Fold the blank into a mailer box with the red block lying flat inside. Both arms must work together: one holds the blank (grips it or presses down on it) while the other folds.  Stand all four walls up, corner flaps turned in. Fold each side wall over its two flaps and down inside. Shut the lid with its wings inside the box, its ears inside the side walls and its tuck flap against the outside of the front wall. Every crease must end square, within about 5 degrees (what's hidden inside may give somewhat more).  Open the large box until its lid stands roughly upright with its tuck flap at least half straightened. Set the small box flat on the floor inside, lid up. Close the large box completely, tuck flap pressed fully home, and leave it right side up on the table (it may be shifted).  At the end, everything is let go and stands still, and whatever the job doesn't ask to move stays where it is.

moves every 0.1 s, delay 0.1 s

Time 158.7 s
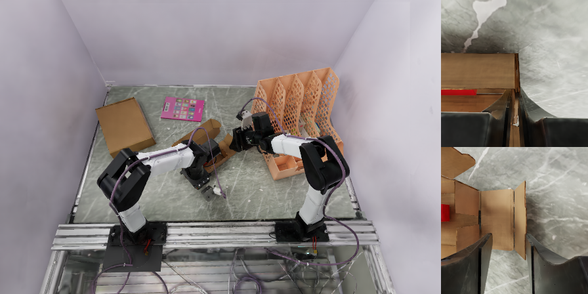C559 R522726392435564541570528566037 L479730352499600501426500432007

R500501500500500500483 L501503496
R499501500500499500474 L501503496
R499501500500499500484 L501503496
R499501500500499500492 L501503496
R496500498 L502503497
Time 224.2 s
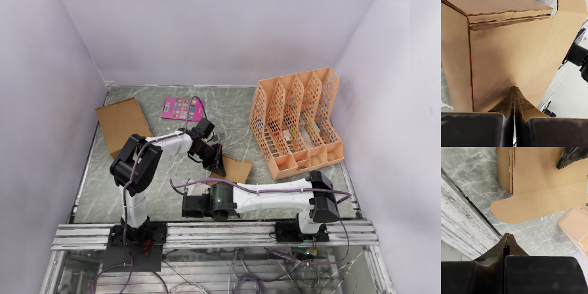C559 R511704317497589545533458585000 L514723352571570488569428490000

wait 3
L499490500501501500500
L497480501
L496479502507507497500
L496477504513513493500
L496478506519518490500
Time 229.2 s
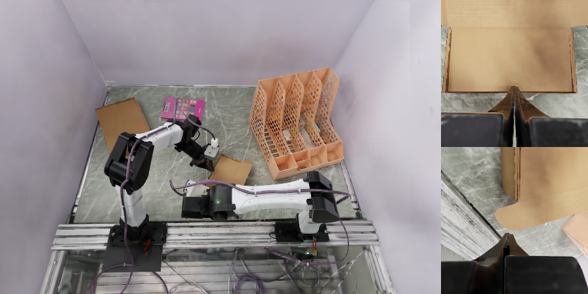C559 R509708317494589545534459585000 L503719354577553464459497409000

R506524502500500495500 L503508503
R506523502500500496500 L503508503
R506522501500500496500 L503508503
R506522501500500496500 L503509502
R506518501500500496500 L503508502
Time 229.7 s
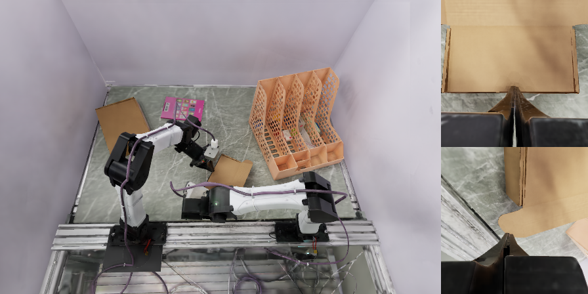C559 R509712318494589545535459585000 L503720354577553464459498409000

R507516501500500495500 L503507502
R508514501500500495500 L503507502
R509513501500500495500 L503507502
R509512501500500495500 L502506502
R509512501500500495500 L501504501
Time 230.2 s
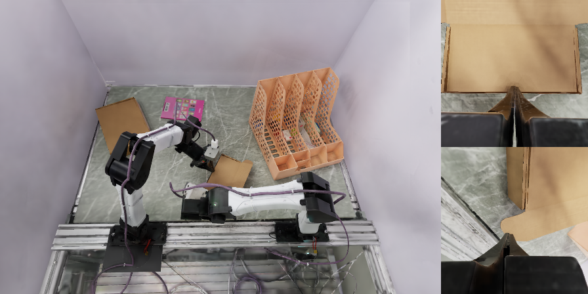C559 R508713318494589545535459585000 L503721355577553464459498409000

R508510501500500496500 L501504502
R505507501 L500504502
R502502500 L500504502
L500504502
L499504502
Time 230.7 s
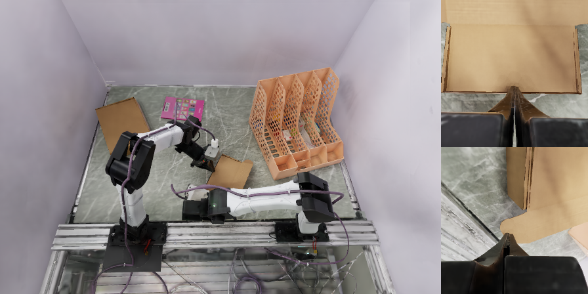C559 R511716318498589545533458584000 L504721355578552464460497408000

L499503502
R502506499 L499503502
R505514499 L499503502
R508519500502500498500 L499503502
R507518501504500498500 L499503502
R502512502505500499500 L499503502
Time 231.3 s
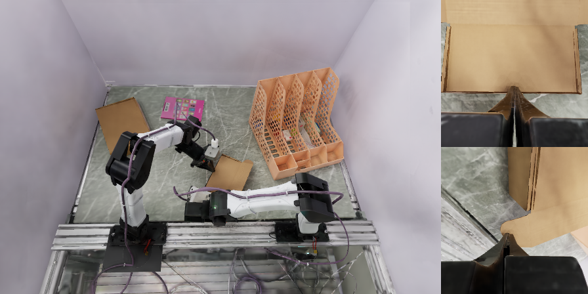C559 R513720318500589545533457584000 L504721355578552464460497408000

R502509505509500498500 L499503502
R502507506512500496500 L499503502
R503505507514501495500 L499503502
R503503507512501496500 L499503502
R504500509511501497500 L499503502
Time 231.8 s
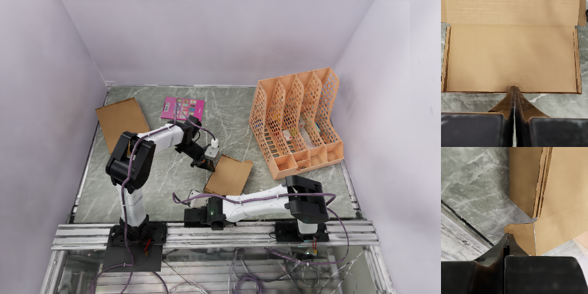C559 R514725319503586550530451582000 L504721355578552464460497408000

R505497510511501497500 L499503502
R506497511511501496500 L499503502
R506498509510501496500 L499503502
R506498507508501497500 L499503502
R505496505506500498500 L499503502
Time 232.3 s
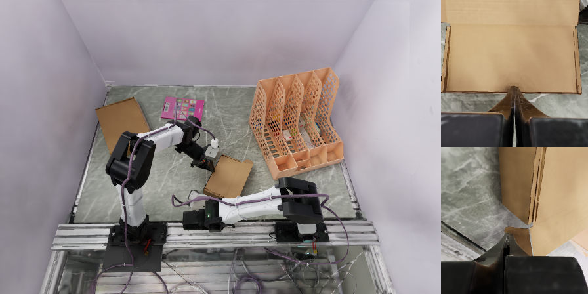C559 R514727321506581558529443577000 L504721355578552464460497408000

R505495503505500498500 L499503502
R504496503505500498500 L499503501
R504495502504500498500 L499503502
R504496502504500498500 L499503502
R504497501 L499503502
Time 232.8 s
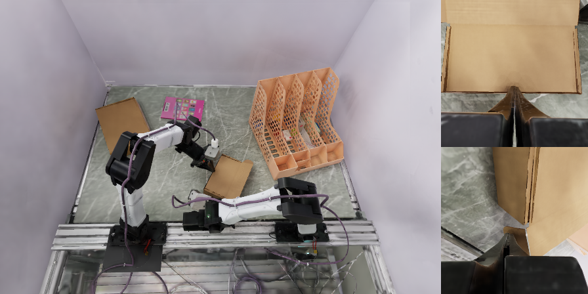C559 R515726322507579560529440575000 L504721355578552464460497408000

R502498501 L499503502
L499503502
L499503502
L499503502
L499503502
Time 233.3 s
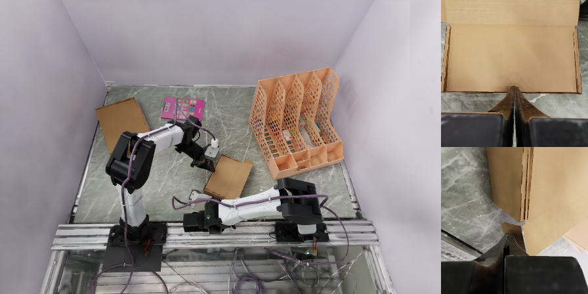C559 R516726323508578562528438573000 L504721355578552464460497408000

L499503502
R500500501 L499503502
R500500503 L499503502
R500500503 L499503502
R500500503 L499503502
R500500503 L499503502
R500500503 L499503502
L499503502
L499503502
L499503502
L499503502
L499503502
L499503501
L499503502
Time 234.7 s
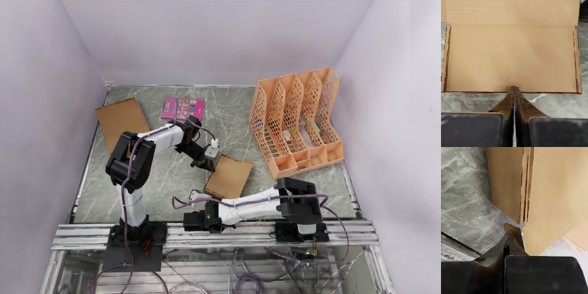C559 R516726323508578562528438574000 L504721355578552464460497408000

L499503502
L499503502
R501499500 L499503502
R501498501 L499503502
R501498501 L499503502
L499503502
L499503502
L499503501
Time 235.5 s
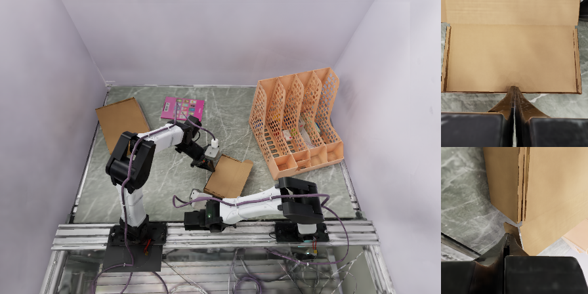C559 R516726323508578562528438574000 L504721355578552464460497408000

L499503502
L499503502
L499503502
L499503502
R496496492496500503500 L499503502
R493493485493499505500 L499503502
R500478482489497512500 L499503502
R508465480487494517500 L499503502
R518456484485492521500 L499503502
R522454488485491523500 L499503502
R524472501484493518500 L499503502
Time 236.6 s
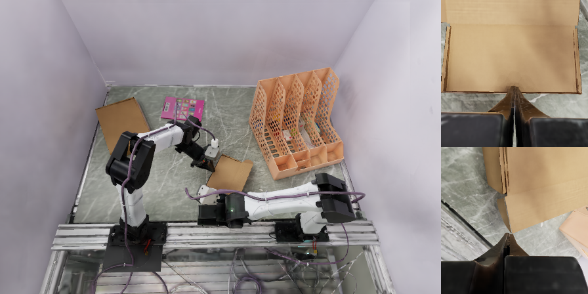C559 R520713320489584553536453581000 L504721355578552464460497408000

R526488514484495512500 L499503502
R525500521484496508500 L499503502
R512505512487494504500 L499503502
R508504511487492507500 L499503502
R507502515487492509500 L499503502
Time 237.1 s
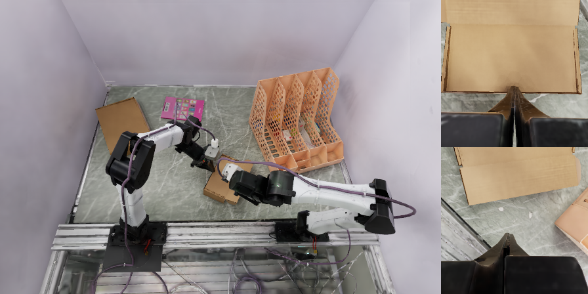C559 R534705328476588541543472586000 L504721355578552464460497408000

R514502523485494511500 L499503502
R508499518488493510500 L499503502
R500500518487491508500 L499503502
R496502522486489507500 L499503502
R499502532484492506500 L499503502
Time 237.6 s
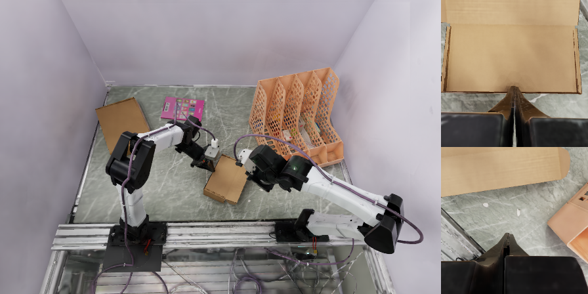C559 R543705338470591530547486587000 L504721355578552464460497408000

R494497526488493507500 L499503502
R489494526489491507500 L499503501
R488494528487491506500 L499503502
R491496539485494505500 L499503501
R492498532487495504500 L499503502
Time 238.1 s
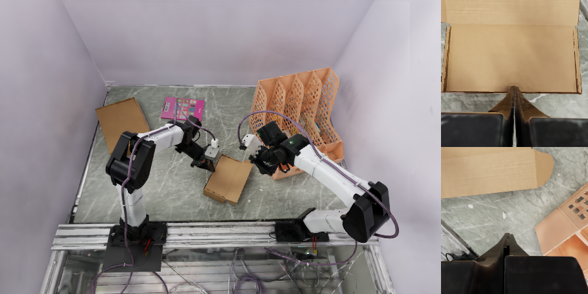C559 R546706352470594516547500588000 L504721355578552464460497408000

R490503528486493503500 L499503501
R487505527484493502500 L499503502
R486505527485494502500 L499503502
R483514522484494499500 L499503502
R480516511485492498500 L499503502
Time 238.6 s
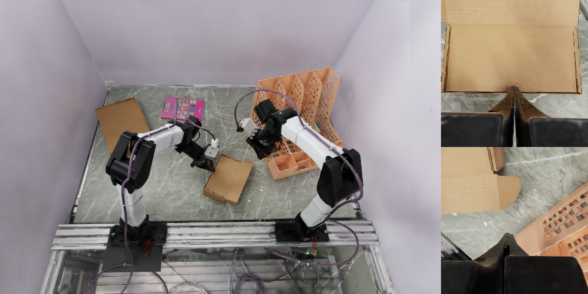C559 R545709367473596503546511588000 L504721355578552464460497408000

R476517507485491497500 L499503502
R479513501489493499500 L499503501
R482511499490494499500 L499503502
R484508499491495499500 L499503502
R483508502491495499500 L499503502
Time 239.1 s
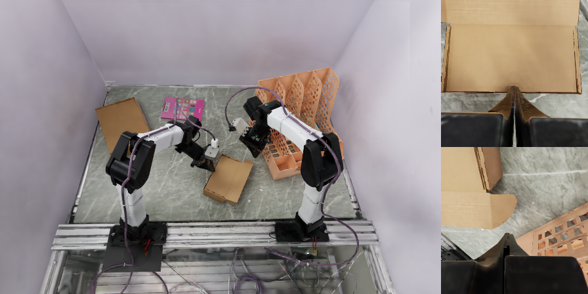C559 R541714371479597490541518589000 L504721355578552464460497408000

R484511501491495498500 L499503502
R487510498491496498500 L499503502
R488509499492496498500 L499503502
R488508500493497498500 L499503502
R488508500493496498500 L499503502
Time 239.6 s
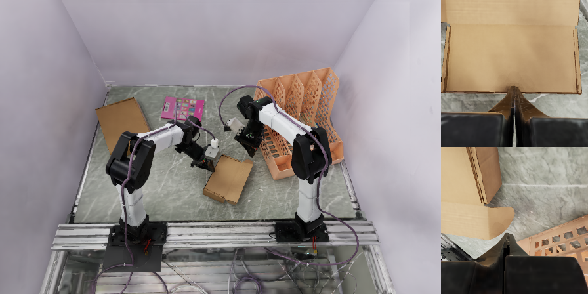C559 R538717373483597484539521589000 L504721355578552464460497408000

R489507497494497499500 L499503502
R491505496494497500500 L499503502
R492504495495498501500 L499503502
R493503496495498501500 L499503502
R492504496496498501500 L499503502
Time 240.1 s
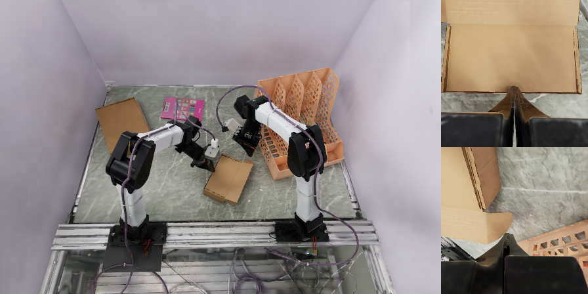C559 R537718374485597482538522590000 L504721355578552464460497408000

R492503496496498501500 L499503501
R492503496496499501500 L499503502
R494502496497499502500 L499503502
R496500497 L499503502
R498499498 L499503502
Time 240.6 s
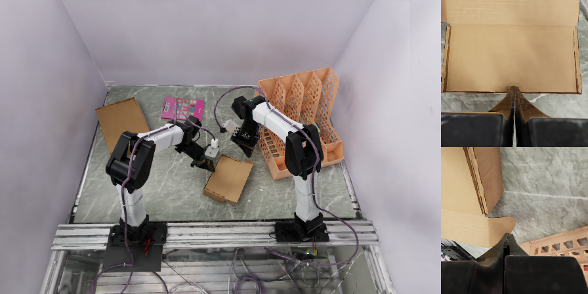C559 R535719373486597479537525590000 L504721355578552464460497408000

R499499499 L499503502
L499503502
L499503501
L499503501
L499503502
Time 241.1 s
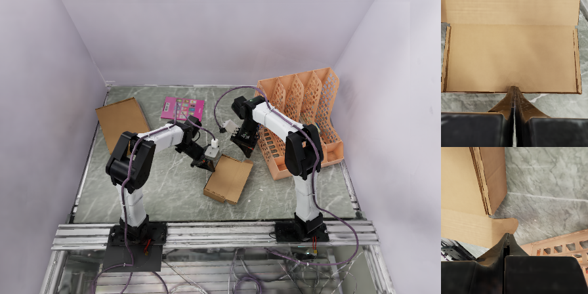C559 R535719372485596478536526589000 L504721355578552464460497408000

R502506498495500501500 L499503502
R502511495491500502500 L499503502
R503512495490500502500 L499503502
R503513494489500502500 L499503502
R502509494490500503500 L499503502
R500506493491500503500 L499503502
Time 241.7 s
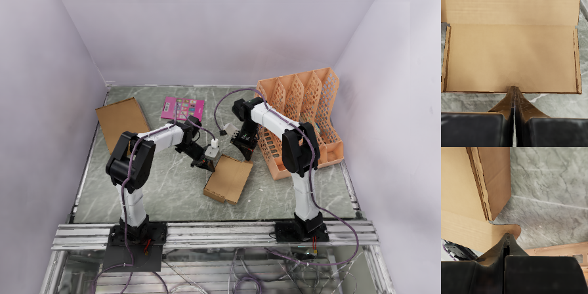C559 R535723371484594469535535587000 L504721355578552464460497408000

R500504494493500503500 L499503501
R500504493492500503500 L499503501
R500504493492500503500 L499503502
R500505492490501503500 L499503501
R500504493492501502500 L499503501
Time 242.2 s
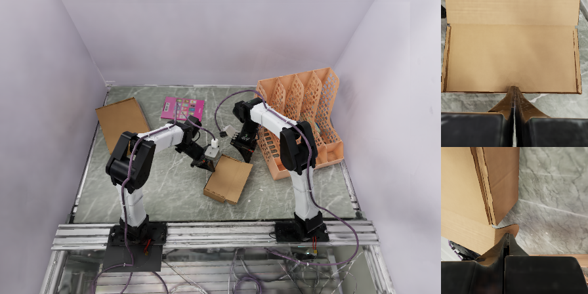C559 R534725369481590461533544584000 L504721355578552464460497408000

R500502495494501501500 L499503501
R501500497497501500500 L499503501
L499503502
L499503502
L499503502
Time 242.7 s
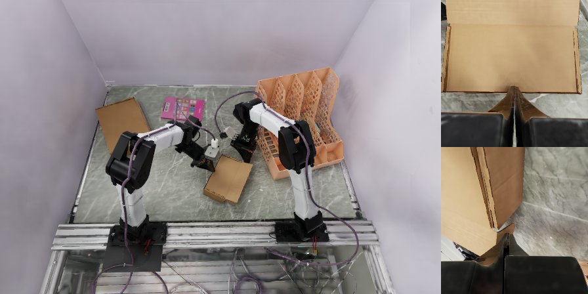C559 R534725367480588457533547582000 L504721355578552464460497408000

L499503502
L499503502
L499503502
L499503501
L499503501
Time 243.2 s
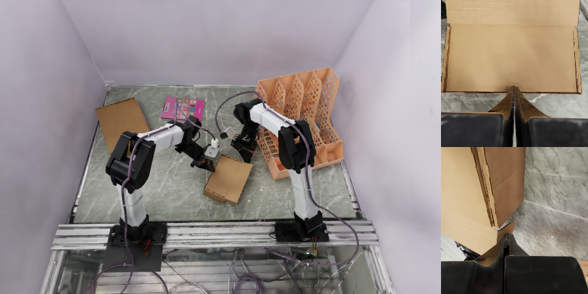C559 R535725367480588456533548581000 L504721355578552464460497408000

L499503502
L499503502
R499500499 L499503502
R498500497 L499503501
R498500497 L499503502
R499500498 L499503502
L499503502
L499503501
L499503501
L499503502
L499503502
L499503502
L499503501
L499503501
L499503501
L499503502
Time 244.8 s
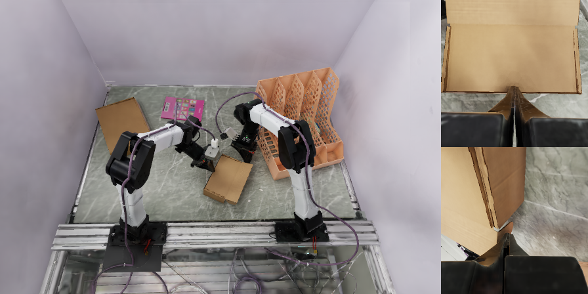C559 R535726367480587455534549580000 L504721355578552464460497408000

L499503502
L499503501
L499503502
L499503501
L499503501
L499503502
L499503502
L499503501
L499503501
L499503501
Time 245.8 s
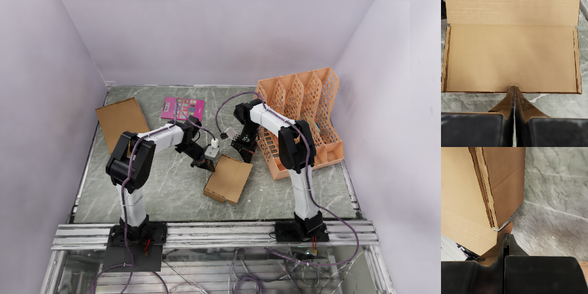C559 R535726367480587456534549581000 L504721355578552464460497408000

L499503502
L499503502
L499503502
R499500498 L499503501
R499500498 L499503502
R499500498 L499503501
L499503501
L499503501
L499503502
L499503501
L499503501
L499503501
L499503502
R502497505503500500500 L499503501
R504493511506500499500 L499503502
R503482512509501500500 L499503502
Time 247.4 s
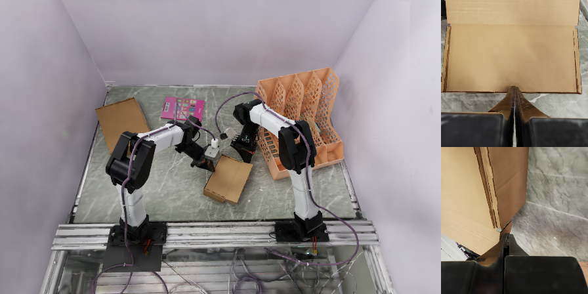C559 R534725366479588456534548581000 L504721355578552464460497408000

R503471512512502501500 L499503501
R502469505513504503500 L499503501
R502470498513505504500 L499503502
R503484492509505504500 L499503502
R501495493505504503500 L499503501
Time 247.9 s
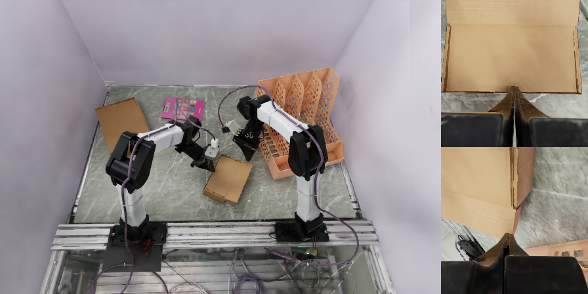C559 R534714366473591469534540585000 L504721355578552464460497408000

R498504496503503503500 L499503501
R496507497502502503500 L499503501
R495505496502502503500 L499503502
R495502496503501504500 L499503502
R495500497503501504500 L499503501
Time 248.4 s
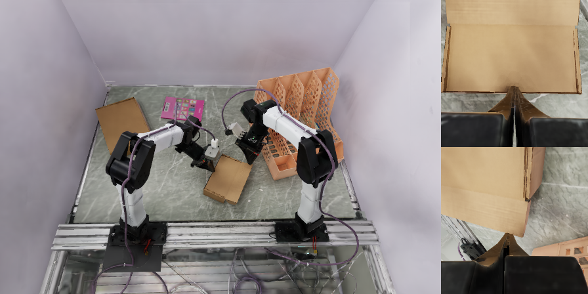C559 R535714362469591472536538585000 L504721355578552464460497408000

R496501499502501503500 L499503501
R496502502 L499503501
R496503504 L499503501
R497504503 L499503501
R498504503 L499503502
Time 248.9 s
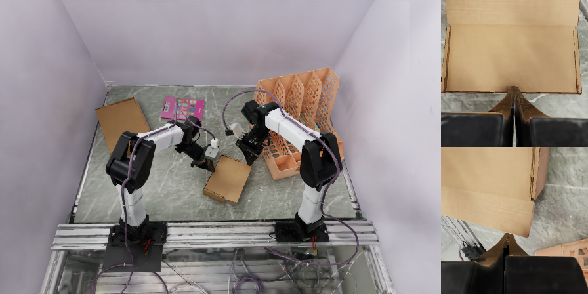C559 R535713361467591474535538586000 L504721355578552464460497408000

R498503502 L499503502
R499503501 L499503501
R499503501 L499503501
R500503500 L499503501
R500503500 L499503502
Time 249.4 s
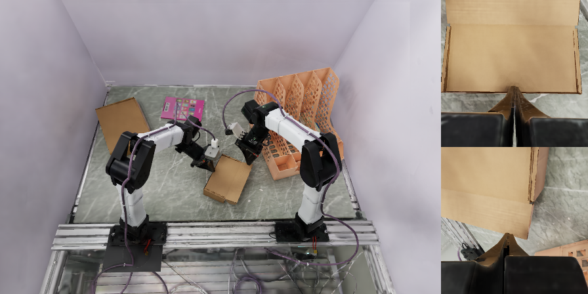C559 R534713361466591475535537586000 L504721355578552464460497408000

R500503500 L499503502
R500503500 L499503501
R500503500 L499503501
R500502500 L499503501
L499503502
L499503502
L499503502
L499503502
R512497493503502505500 L499503502
R524494485506504510500 L499503501
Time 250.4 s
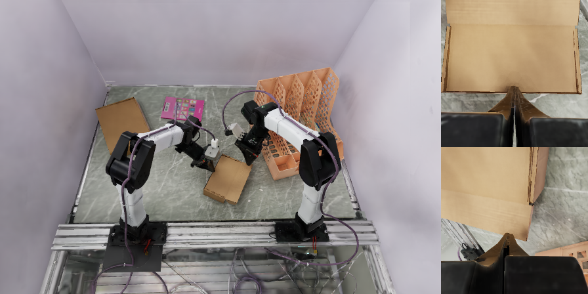C559 R534714361466590474535538586000 L504721355578552464460497408000

R526492485507504511500 L499503501
R519485495516497512500 L499503501
R507488503523489511500 L499503501
R503496500525484509500 L499503501
R503499498525482508500 L499503501
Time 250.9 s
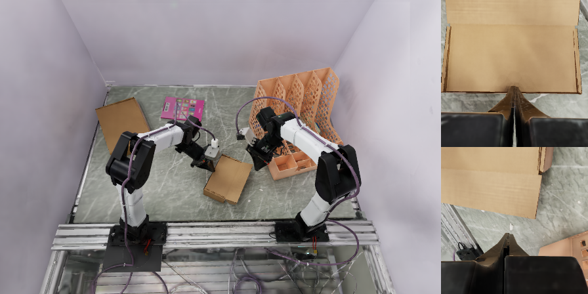C559 R542713356458589481535535587000 L504721355578552464460497408000

R502498502527481507500 L499503502
R501498505529481507500 L499503502
R502498505529481506500 L499503501
R503499506530481506500 L499503501
R503499507530482505500 L499503502
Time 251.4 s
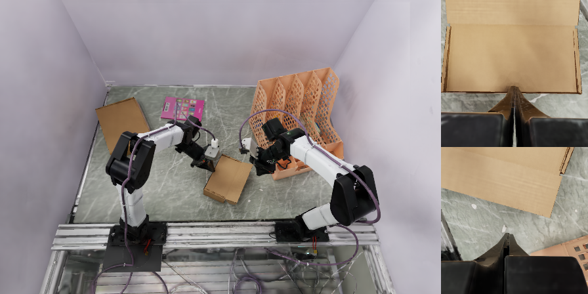C559 R543714350452588493514515598000 L504721355578552464460497408000

R503499508530482505500 L499503501
R502499509531482505500 L499503501
R501499510531482505500 L499503502
R501500510531482503500 L499503501
R500499510531482502500 L499503501
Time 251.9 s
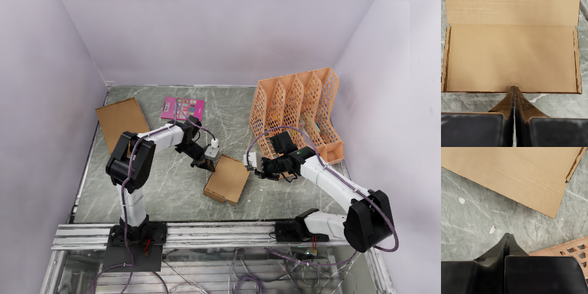C559 R546716347445583508492485599000 L504721355578552464460497408000

R499499511531483500500 L499503501
R499500512531484498500 L499503501
R499501513532484496500 L499503502
R500501514532485495500 L499503502
R500501515533486495500 L499503501
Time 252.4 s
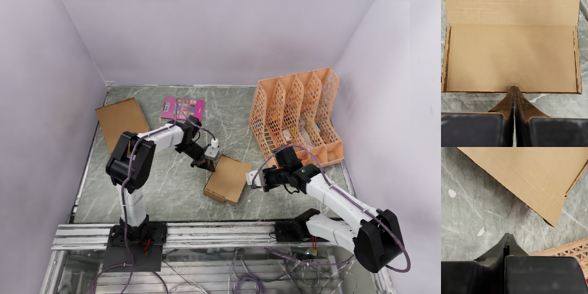C559 R545719345440578519473458587000 L504721355578552464460497408000

R501500517533486495500 L499503501
R500500517533486495500 L499503502
R500499518533487495500 L499503502
R497498518533486495500 L499503501
R496498519533486495500 L499503501
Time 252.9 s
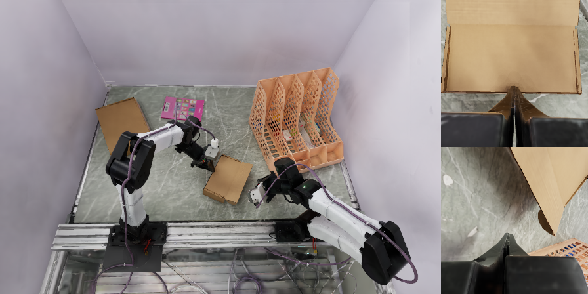C559 R546725345439573530456437564000 L504721355578552464460497408000

R493497521533486494500 L499503502
R491496522533486493500 L499503502
R489494524533486492500 L499503501
R488494525533486492500 L499503501
R487490526527490495500 L499503501
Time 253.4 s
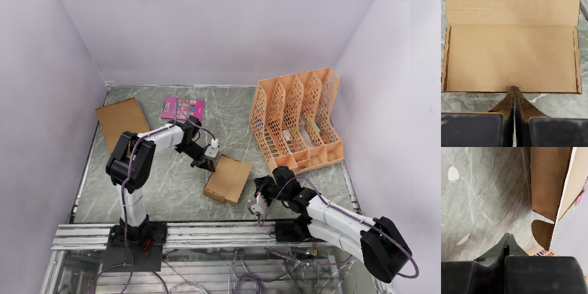C559 R544729347437568537441427534000 L504721355578552464460497408000

R486486526522494498500 L499503502
R487481525518498500500 L499503501
R488480523515500502500 L499503501
R489478522513501502500 L499503501
R489478522511502503500 L499503501
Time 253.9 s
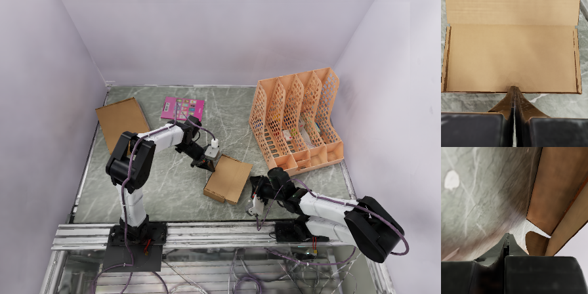C559 R540732350437567540434427520000 L504721355578552464460497408000

R488478522510502502500 L499503502
R488477523510502503500 L499503502
R490477521510502503500 L499503501
R494478519510503503500 L499503501
R495479517510503503500 L499503501
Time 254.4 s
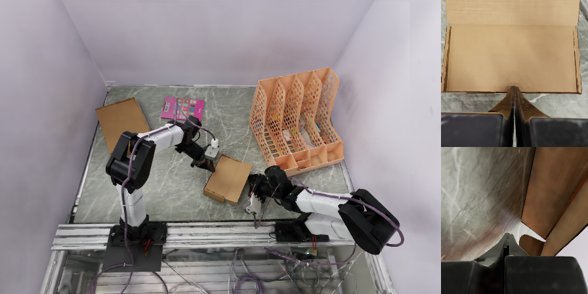C559 R538732352437567540434427518000 L504721355578552464460497408000

R495480516509503503500 L499503502
R495480516509502503500 L499503502
R496482514507502502500 L499503501
R497487511506501502500 L499503501
R499493506503501501500 L499503502
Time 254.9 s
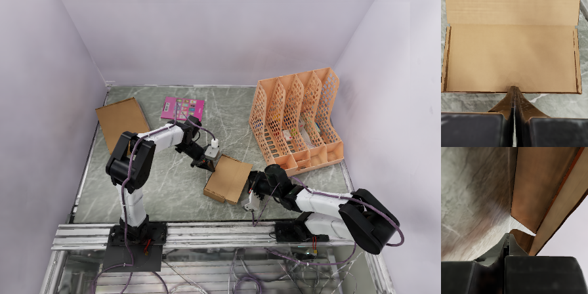C559 R537728355437563545436425515000 L504721355578552464460497408000

R501498502 L499503502
L499503501
L499503501
R501501499 L499503501
R501502499 L499503501
R501502499 L499503502
R501502499 L499503502
R501502498 L499503501
R501502498 L499503502
R501502498 L499503501
R501503498 L499503501
R501503498 L499503502
